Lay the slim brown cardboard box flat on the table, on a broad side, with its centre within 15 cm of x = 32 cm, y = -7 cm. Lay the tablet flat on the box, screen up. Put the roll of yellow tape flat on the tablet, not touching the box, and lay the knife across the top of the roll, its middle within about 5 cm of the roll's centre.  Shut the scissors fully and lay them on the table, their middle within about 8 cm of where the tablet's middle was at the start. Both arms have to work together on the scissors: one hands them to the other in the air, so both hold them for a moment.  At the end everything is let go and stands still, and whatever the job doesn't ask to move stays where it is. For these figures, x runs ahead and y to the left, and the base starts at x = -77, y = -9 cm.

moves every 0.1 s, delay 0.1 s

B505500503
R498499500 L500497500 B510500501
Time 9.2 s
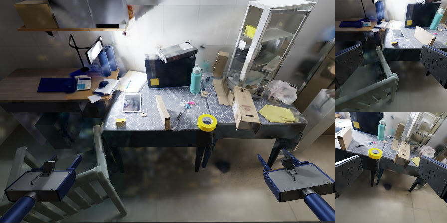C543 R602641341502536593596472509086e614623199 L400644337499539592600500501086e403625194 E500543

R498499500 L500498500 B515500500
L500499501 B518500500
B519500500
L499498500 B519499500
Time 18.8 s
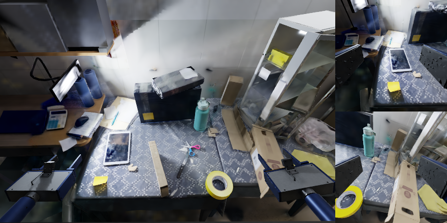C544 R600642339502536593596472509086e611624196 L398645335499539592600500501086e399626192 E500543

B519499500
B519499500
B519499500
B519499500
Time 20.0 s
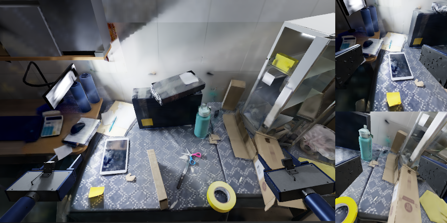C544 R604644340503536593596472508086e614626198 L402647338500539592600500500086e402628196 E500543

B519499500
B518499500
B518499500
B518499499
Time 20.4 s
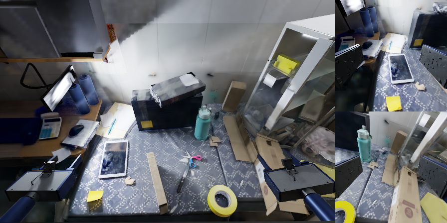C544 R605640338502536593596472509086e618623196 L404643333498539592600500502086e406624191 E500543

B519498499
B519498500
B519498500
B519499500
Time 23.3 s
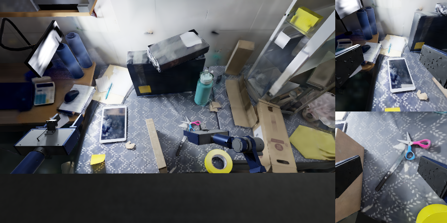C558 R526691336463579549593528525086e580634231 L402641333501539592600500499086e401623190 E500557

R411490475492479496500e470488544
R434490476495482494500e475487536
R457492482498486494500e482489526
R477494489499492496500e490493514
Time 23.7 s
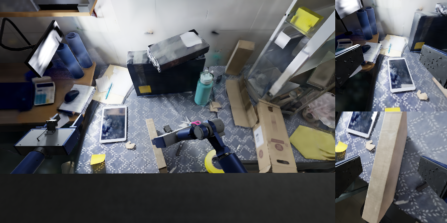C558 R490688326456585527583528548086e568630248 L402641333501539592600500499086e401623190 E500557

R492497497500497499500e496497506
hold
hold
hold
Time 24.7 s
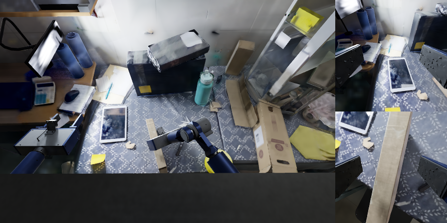C558 R487692326465589530587519546086e563627249 L402641333501539592600500499086e401623190 E500557

R498509501502504496500
R498509501502504496500
R498507502502504497500
R498506501501503497500
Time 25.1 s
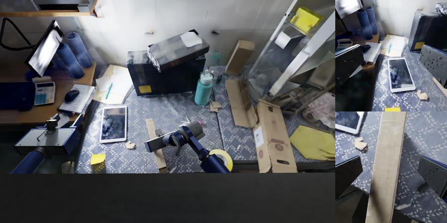C558 R486695327473590535591512540086e558626249 L402641333501539592600500499086e401623190 E500557

R499506501501503497500
R499504501
R499504500501502499500
R499505501501502498500
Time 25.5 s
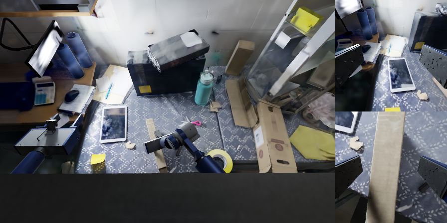C558 R486698327477590537593508537086e556624248 L402641333501539592600500499086e401623190 E500557

R499504501501502498500
R499504501501502498500
R499504501501502498500
R499504501501502498500
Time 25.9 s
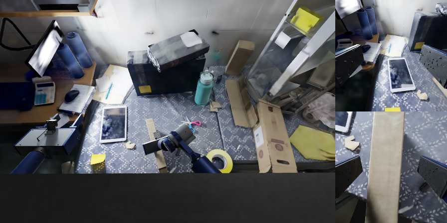C558 R486700326481590539594505534086e553623248 L402641333501539592600500499086e401623190 E500557

R499504501501502498500
R499504501501502498500
R499504501501502499500
R499504501501502499500
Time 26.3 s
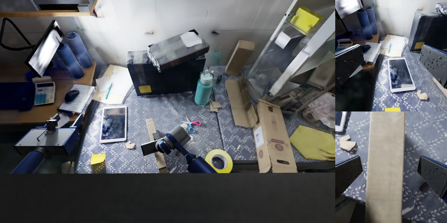C558 R486702327485590540595502531086e551622249 L402641333501539592600500499086e401623190 E500557

R499504501501502498500
R499502500
hold
hold
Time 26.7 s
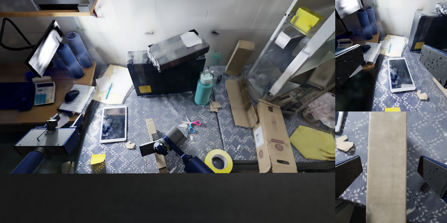C558 R485703327488590542596499529086e549620250 L402641333501539592600500499086e401623190 E500557

hold
R500500500500501500460
R500500500500500500460
R500500500500500500460
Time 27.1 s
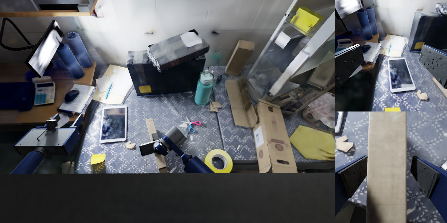C558 R485703327488590542596500529057e549620250 L402641333501539592600500499086e401623190 E500557

R500500500500500500460
R500500500500500500461
R501500500500500500463
R500500500500500500464
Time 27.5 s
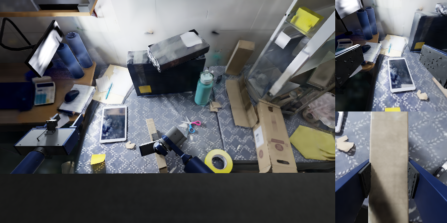C558 R485703327488590542596500529036e550621249 L402641333501539592600500499086e401623190 E500557

R500500500500500500465
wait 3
R499486500498500506490
R499472500496500511490
R505477500496502513490
R512485502496503513490
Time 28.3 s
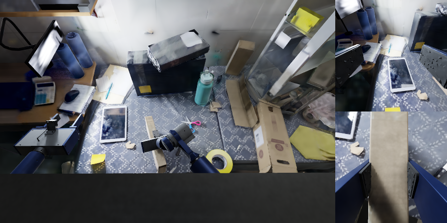C558 R484695327478589539595511528035e553623247 L402641333501539592600500499086e401623190 E500557

R514487503496503513490
R513487503496503513490
R514488504497503513490
R515488503497503513490
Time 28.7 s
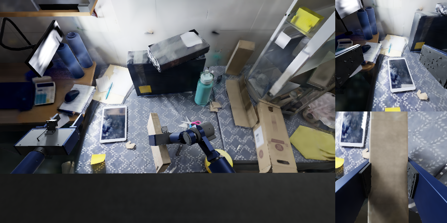C558 R490689328462585535592532523035e562628244 L402641333501539592600500499086e401623190 E500557

R517486505497504514490
R520486507497504514490
R521486508497503513490
R521486508497503513490
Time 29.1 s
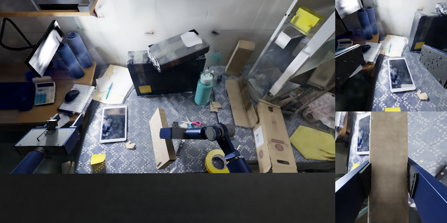C558 R497683331447577534584551516035e572632242 L402641333501539592600500499086e401623190 E500557

R521487508497503513490
R521486509497504514490
R512492505499502508490
R504499501
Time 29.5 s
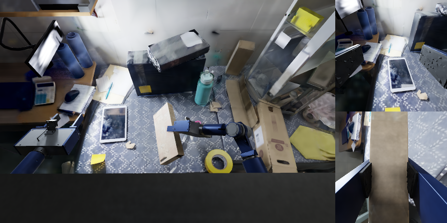C558 R506678335435568534574566511035e581634241 L402641333501539592600500499086e401623190 E500557

hold
hold
hold
hold
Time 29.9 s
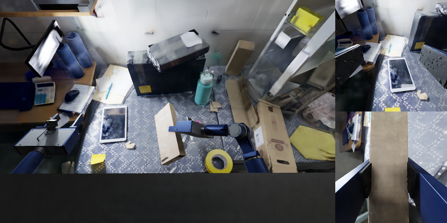C558 R506678334434567534574567510035e582634241 L402641333501539592600500499086e401623190 E500557

hold
B501495500
B502490500
B503485500
B503482500
B503482500
B503482500
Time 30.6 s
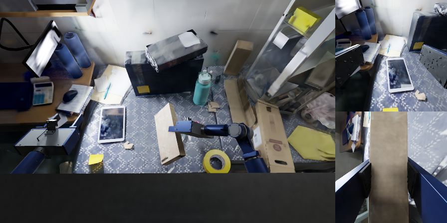C558 R507677335434567533574567511035e583633242 L402640332499539592600500501086e403621189 E500557

B503482500
B504482500
B504482500
B504482500
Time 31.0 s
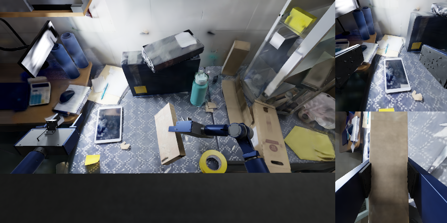C558 R508676335434567533574567511035e584631242 L403639333500539592600500500086e404620190 E500557

B503482500
B503482500
B503482500
B503482500
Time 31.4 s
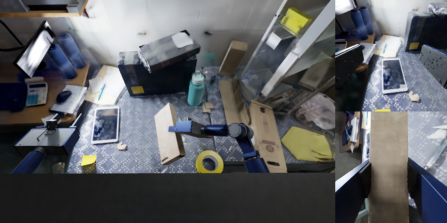C557 R508678338434567533574567512035e586633246 L404641334499539592600500501086e406622191 E500557

B504482500
B504482500
B504482500
B503482500
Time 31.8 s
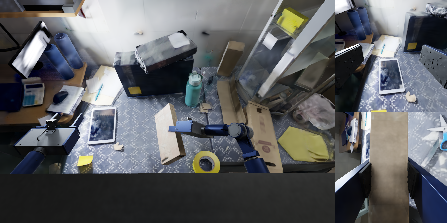C558 R503678334434567534574567511035e579634241 L399641332500539592600500500086e398622189 E500557

B503482500
B503482500
B503482500
B504482500
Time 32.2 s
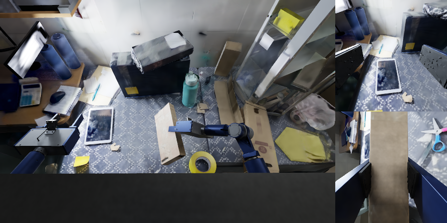C557 R508678342434567533574567512035e585634251 L403641339499539592600500501086e405622196 E500557

B504482500
B504482500
B503482500
B502486500
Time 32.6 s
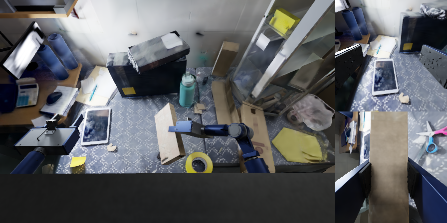C558 R508676333434567534574567511035e584632240 L403639331500539592600500500086e403620188 E500557

B502491500
hold
hold
hold
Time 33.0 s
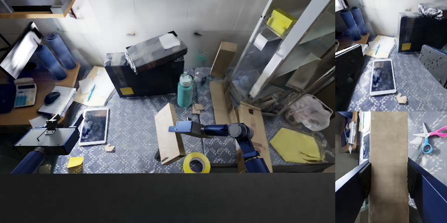C558 R504676336434567534574567511035e580631243 L399639334500539592600500500086e399620191 E500557

hold
L501503501e500501502
L503512505498501501500e499504507
L504523509495502501500e497508514
L505533514493502501500e496512521
L505542517491503502500e495514527
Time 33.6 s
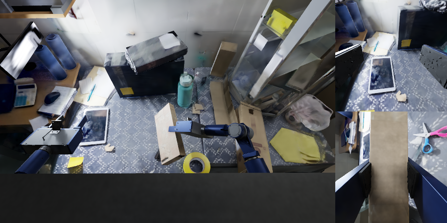C558 R504676336434567534574567511035e580631243 L401646336501544590600501498086e398622195 E500557

L502548520490503503500e494514532
L498553522489502503500e493515538
L494556525487502504500e492514544
L488557526485501504500e491512550
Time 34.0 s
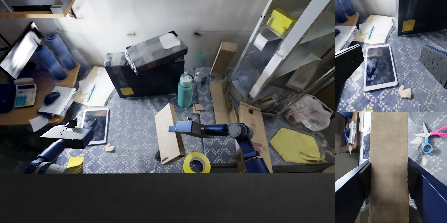C558 R504676336434567534574567511035e580631243 L401669344503559581600504494086e396628209 E500557

L481556526484500503500e490509553
L476551524484500502500e490505554
L471546523483498502500e490501557
L469538522484497501500e490497558
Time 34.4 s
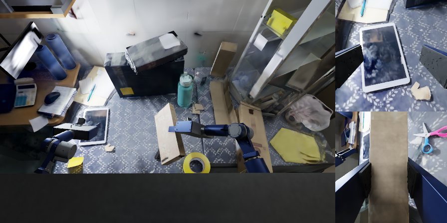C558 R504676336434567534574567511035e580631243 L393693353500577564599507491086e392631232 E500557

L467530519484496499500e490492557
L470522516484495497500e491488555
L473514513485495496500e491484553
L477507511487494494500e491481548
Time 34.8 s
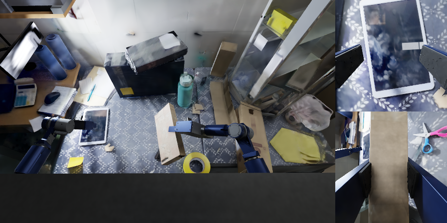C558 R504676336434567534574567511035e580631243 L380707360499591542600503496086e388628255 E500557

L482500509488494493500e491479545
L487495507489495492500e492477541
L493492504490495491500e493477535
L497489504492496491500e494478530
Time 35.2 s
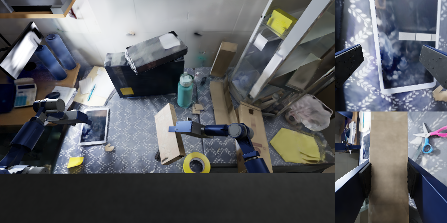C558 R504676336434567534574567511035e580631243 L373708362506597525600493504086e384619274 E500557

L500488504494496492500e494480525
L502489503496497493500e496484518
L502491502497498494500e497487514
L501494502498499497500e498492509
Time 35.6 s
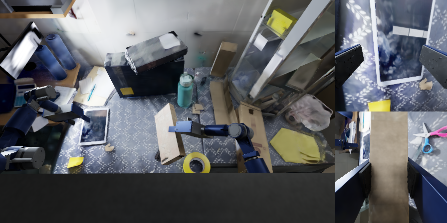C558 R504676336434567534574567511035e580631243 L373703363516597516598482510086e382612284 E500557

L500498501e499497503
hold
hold
hold
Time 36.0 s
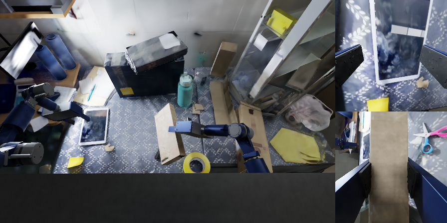C558 R504676336434567534574567511035e580631243 L373702363518597515597480511086e382609286 E500557

hold
L500503501498500500500
L500506501496500499500
L499507501495501499500
L499506503495501500500
L499504505496500500500
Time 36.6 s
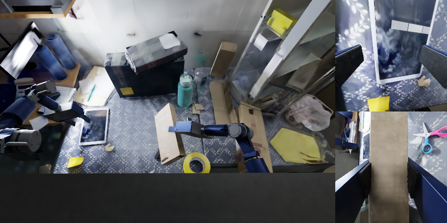C558 R504676336434567534574567511035e580632243 L373706363519598509597481511086e382602294 E500557

L499503506496500499500
R500502500 L499509503495501499500
L499509500497500500500
R500497500 L498507502496501499500
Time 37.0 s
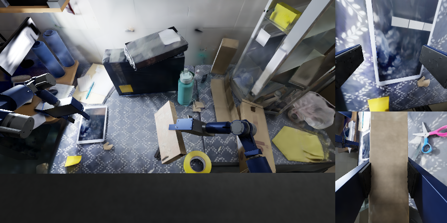C557 R510672337434567533574566513036e587633246 L379702363519598504597481513086e387592301 E500557

R500494500 L499506502497501499500
R500494499 L499506502496500498500
R500493499 L499506502495500499500
R501492500 L499508501497501500500
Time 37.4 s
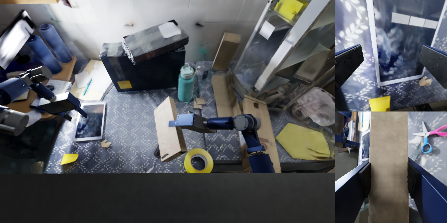C558 R505664333434567533574566512036e580633243 L374696360520598500597481512086e381588300 E500557

R501491499 L499507502496501499500
R501491499 L499506501497500500500
R501491499 L499505503496501499500
R501491500 L500503502497501499500
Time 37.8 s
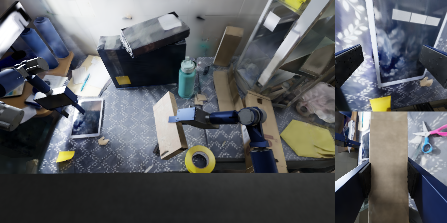C557 R506653336434567533574566512036e580630249 L375686365520598496597481512086e381582305 E500557

R500491500 L499504502501500499500
R500491499 L500506501504499500500
R501488499 L500504499505498501500
R501490500 L501504499505499501500
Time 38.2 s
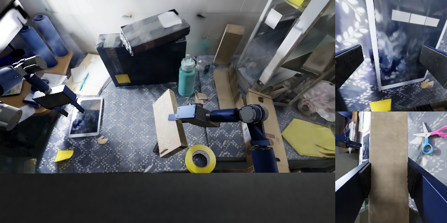C558 R505650337434567534574567512036e579631251 L374685366520598498597480512086e378583304 E500557

R500497500 L497509493505499501500e469527468
L498507496504499501500e477514478
R500502499 L499504497
hold
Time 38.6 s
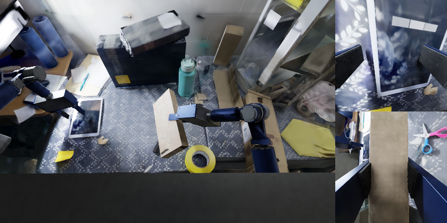C557 R506648336434567534574566512036e579630251 L374688365519598504597481513086e369593293 E500557

hold
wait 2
L500502500502500500500
L500504500503500500500
L500505499503499500500
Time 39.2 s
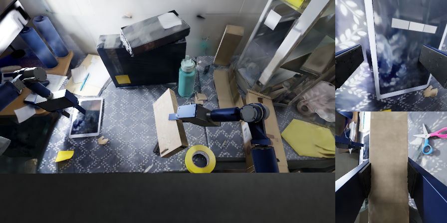C557 R506648336434567534574566511036e579630251 L375688366519598507597480512086e368594291 E500557

L499504499
L499503499
L500502500
L501502500
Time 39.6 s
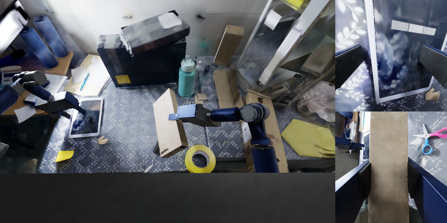C557 R506648336434567534574566511036e579630251 L375690365519598509597480513086e367596289 E500557

L500502500
L500502500
L500502500
L500502500
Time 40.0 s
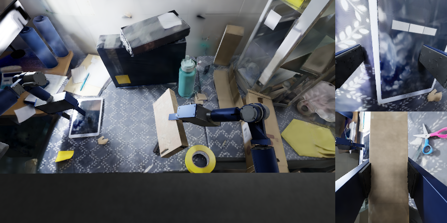C557 R506648336434567534574566511036e579630251 L374691365518598509597480513086e367596289 E500557

L500502500
L500502500
L500502500
L500500500
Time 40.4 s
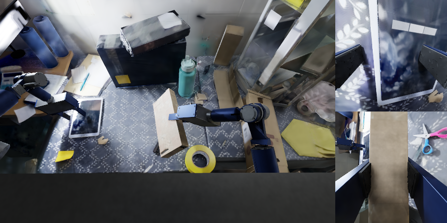C557 R506648336434567534574566511036e579630251 L374692365519598509597480513086e368596289 E500557

L500500500
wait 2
L503500500
L506502501
L507503501
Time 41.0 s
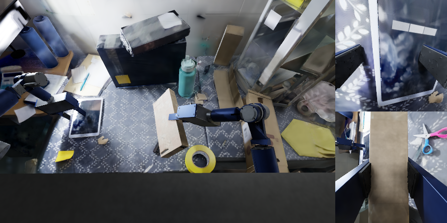C557 R506648336434567534574566511036e579630251 L374692365518598510597481513086e368597289 E500557

L508501501
L512500501
L516500501
L519499502
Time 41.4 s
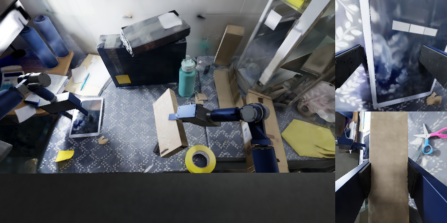C557 R506648336434567534574566511036e579630251 L377692366518598510597481512086e369597290 E500557

L532500504e512505504
L524502503
L521504503
L519503503
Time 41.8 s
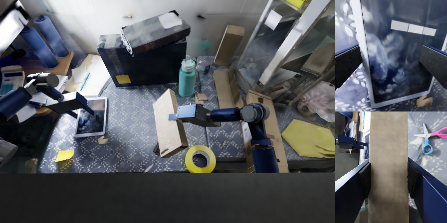C557 R506648336434567534574566511036e579630251 L385692367517598509597481513087e372599290 E500557

L521500504
L533501504e513503505
L523502503
L513504502
